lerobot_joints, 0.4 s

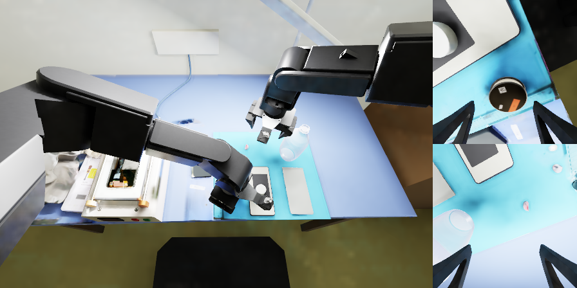R joints -72 24 99 -83 22 72 -7, 550 -131 105, 0 0 -100, 43 90 0, 83. L joints 61 -10 -114 93 45 -23 -64, 377 -16 39, 2 0 -100, -85 52 -2, 71. Torso joints 62. Base. Camera 221 25 587, 50 -1 -86, -1 -100 0
{"right_j1.pos": -72.5, "right_j2.pos": 24.0, "right_j3.pos": 99.1, "right_j4.pos": -82.6, "right_j5.pos": 22.0, "right_j6.pos": 72.0, "right_j7.pos": -7.2, "right_grip.pos": 83, "left_j1.pos": 61.3, "left_j2.pos": -10.4, "left_j3.pos": -113.7, "left_j4.pos": 93.2, "left_j5.pos": 45.4, "left_j6.pos": -22.6, "left_j7.pos": -63.8, "left_grip.pos": 71, "t1.pos": 61.7, "forward.pos": 0.0, "left.pos": 0.0, "turn_left.pos": 0.0}

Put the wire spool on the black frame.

{"right_j1.pos": -72.5, "right_j2.pos": 24.0, "right_j3.pos": 99.1, "right_j4.pos": -82.6, "right_j5.pos": 22.0, "right_j6.pos": 72.0, "right_j7.pos": -7.2, "right_grip.pos": 84, "left_j1.pos": 59.2, "left_j2.pos": -10.3, "left_j3.pos": -113.3, "left_j4.pos": 91.6, "left_j5.pos": 43.7, "left_j6.pos": -24.1, "left_j7.pos": -63.9, "left_grip.pos": 72, "t1.pos": 61.7, "forward.pos": 0.0, "left.pos": 0.0, "turn_left.pos": 0.0}
